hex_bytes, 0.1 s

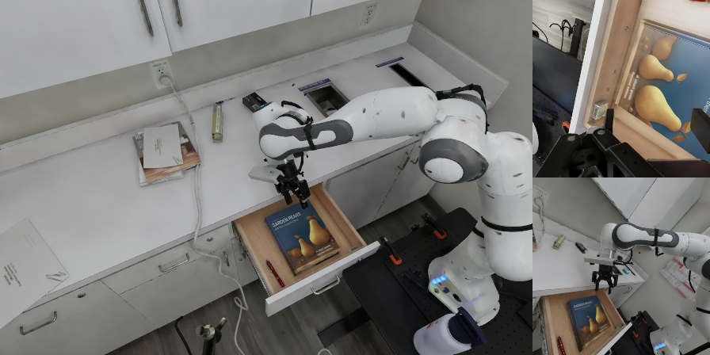R 104 913 563, 33 82 -47, -60 56 57, 73. Camera 983, 0 80 59, 100 0 0

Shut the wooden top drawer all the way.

82E7B77F679B7996DE1D3
